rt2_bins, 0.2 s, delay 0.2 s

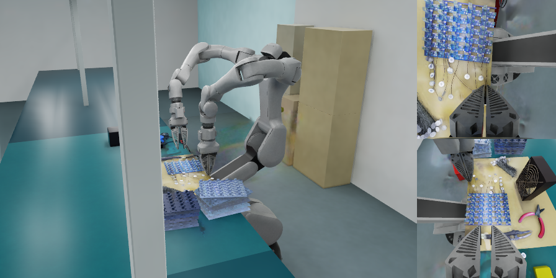R 460 -123 82, 4 42 -91, 100 -9 0, 29. L 395 128 25, 0 0 -100, -100 -3 0, 1. Camera 961 1687 809, -32 -88 -34, -94 34 0

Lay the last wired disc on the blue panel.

0 128 128 128 128 128 128 191 128 128 125 128 129 129 253
